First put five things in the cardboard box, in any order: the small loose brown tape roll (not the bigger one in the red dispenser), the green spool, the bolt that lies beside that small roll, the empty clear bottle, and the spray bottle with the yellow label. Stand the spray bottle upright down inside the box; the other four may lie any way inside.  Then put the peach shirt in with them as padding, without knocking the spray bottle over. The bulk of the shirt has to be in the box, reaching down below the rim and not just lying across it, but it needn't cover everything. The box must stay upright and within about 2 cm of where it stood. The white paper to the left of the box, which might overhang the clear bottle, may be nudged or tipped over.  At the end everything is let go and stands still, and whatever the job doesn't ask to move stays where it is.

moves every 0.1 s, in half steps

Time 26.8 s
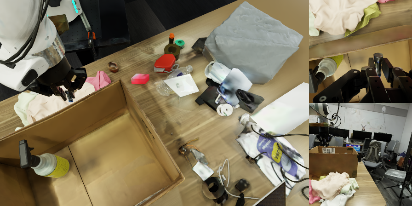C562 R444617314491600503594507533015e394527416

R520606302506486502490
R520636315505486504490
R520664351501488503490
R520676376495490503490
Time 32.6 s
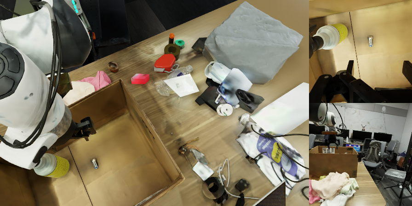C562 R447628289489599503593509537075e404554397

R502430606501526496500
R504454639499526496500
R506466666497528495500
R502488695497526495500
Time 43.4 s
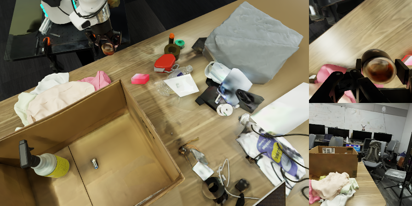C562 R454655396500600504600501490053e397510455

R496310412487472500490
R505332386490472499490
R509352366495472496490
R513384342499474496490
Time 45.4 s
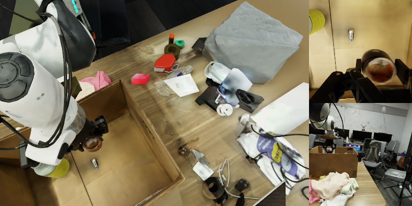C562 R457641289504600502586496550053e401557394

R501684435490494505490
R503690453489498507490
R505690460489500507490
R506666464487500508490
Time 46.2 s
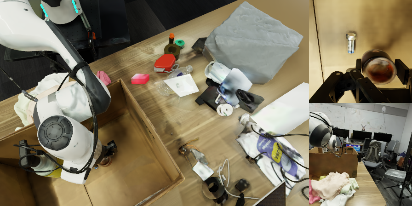C562 R457681286505600504586494551053e405582389

R500582468486498510490
R501566471486498510490
R501550473486498510490
R501536473486498510490
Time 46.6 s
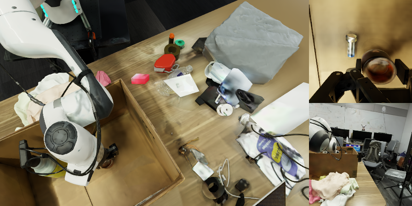C562 R458687286505600504586494551053e406588389

R498528474486498510490
R497526476486498510490
R497528478488500511490
R501528484491500508490
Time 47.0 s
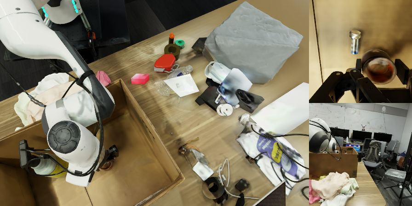C562 R457688284502600500585498552053e407589389

R504522489492502504490
R501512492
R497502495
R494494498
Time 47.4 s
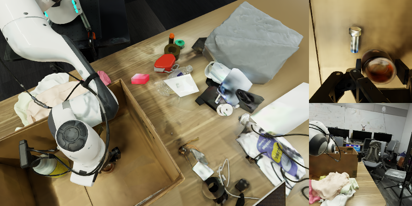C562 R458691282501600497585501552053e409592390

R496494501
R496496505
R498498506
R498498506
R498498506
R498498506
R500498506
R500498506
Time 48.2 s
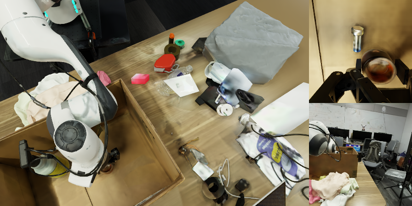C562 R457690282501600497586501551053e409592389

R502498507
R502498507
R503496505
R501496504
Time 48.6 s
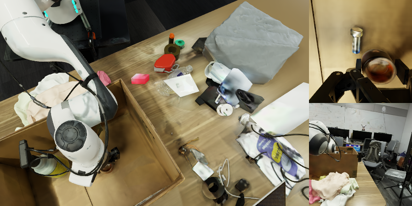C562 R457691282501600497586501552053e409592389

R501496503
hold
hold
hold
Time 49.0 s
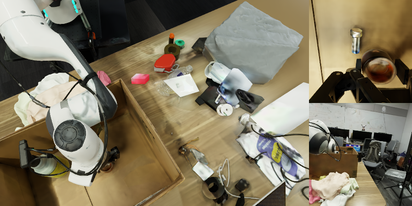C562 R457690283501600498586500552053e408591389

hold
hold
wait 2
R501500498500500500514
R501500498500500500514
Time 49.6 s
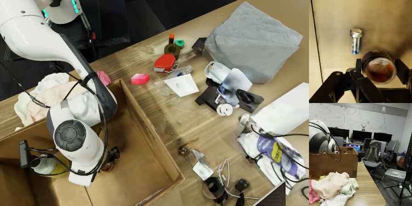C562 R457690283501600498586500552055e408591389

R501500498500500500514
R501498498500500500508
hold
R501496498
R501466498
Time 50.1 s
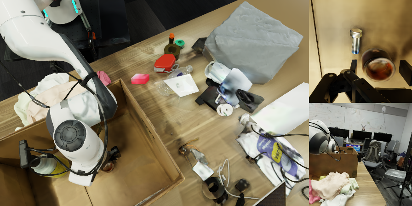C562 R457690283501600498586500552066e408591389

R501438498
R500388500
R497350508
R494322517506500502500
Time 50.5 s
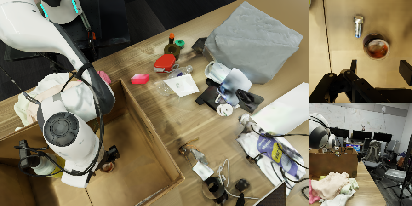C562 R459674279502600494586501552066e408582390

R492310525508500503500
R490310528509500503500
R490316530509498503500
R502328549509480503500
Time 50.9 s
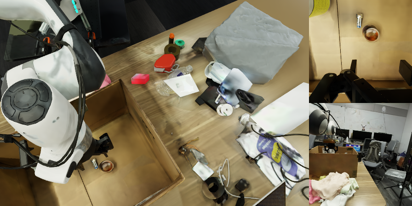C562 R459644280501600495585501552066e406567392

R514338564508460503500
R537372603508448503500
R550404639507446504500
R559444671509450505500
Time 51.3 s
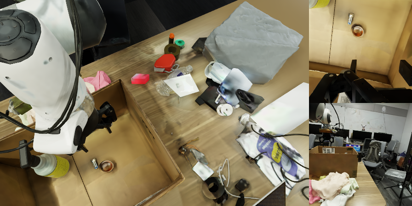C562 R465624288503600496574501567066e405554397

R560470687506454506500
R559494689503458505500
R555508689501462504500
R552518686501468503500
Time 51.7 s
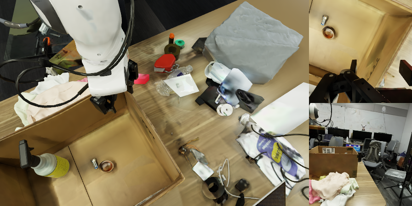C562 R480620314502600499558500582066e403537408

R549520681501470503500
R550524677499472502500
R552524671498474499500
R557526669498474499500
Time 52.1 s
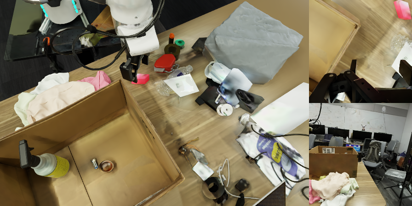C562 R493624345501600500542499591066e403526419

R561524666498474499500
R566524663498474499500
R571524661498474499500
R574524658496476499500
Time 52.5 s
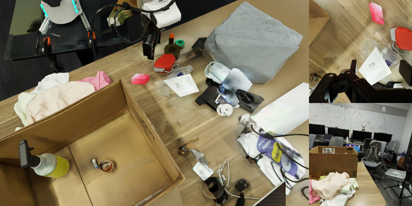C562 R504630371500600501528499596066e406522426

R577526654496478499500
R578530652496478499500
R578534646496476499500
R580542640494474498500
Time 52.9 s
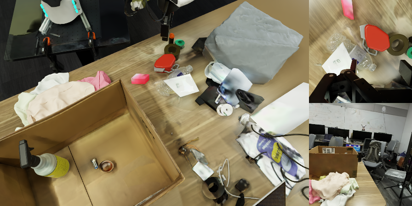C562 R515635397499600502516499599066e412522430

R585552638495472496500
R587568637497468497500
R590580635499466497500
R589600625501462496500
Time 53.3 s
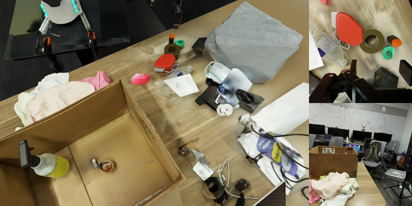C562 R525644421499600500499500600066e420525431

R588616614501458496500
R578638583503456497500
R569656559503454499500
R555646525503464499500
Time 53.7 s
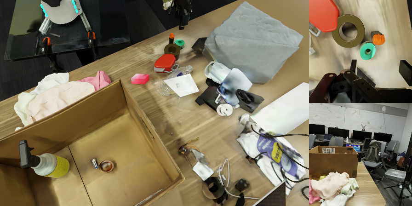C562 R532663436498600500477500597066e431535428

R546630503503476497500
R539584490501486496500
R535544484499490496500
R532516485497494495500
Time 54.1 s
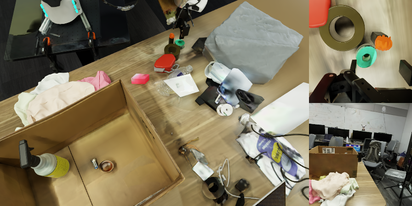C562 R533676437498600503472497596066e437544424

R530502487496494494500
R527500488495494496500
R525502489495494496500
R520504492
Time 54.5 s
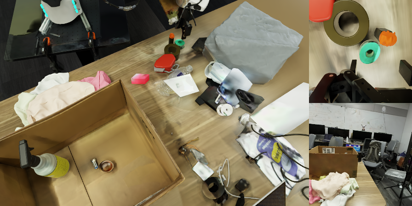C562 R536676436499600501470499595066e438545424

R513506494
R507506498
R503506499
hold
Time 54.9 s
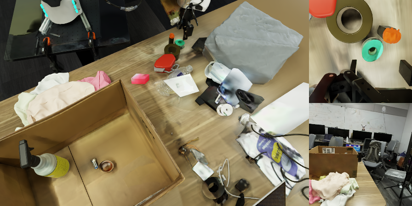C562 R537676436500600500469500595066e439545425

hold
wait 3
R497522497500510500500
R493548496500518500500
R493568496500520500500
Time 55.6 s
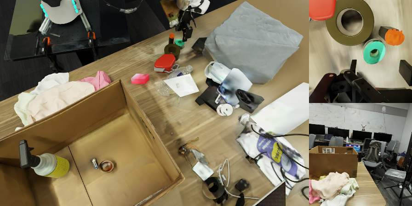C562 R537680435500600500472500596066e440547424

R494576498502520501500
R497574501502514501500
R503566503500510500500
R506544502500508500500
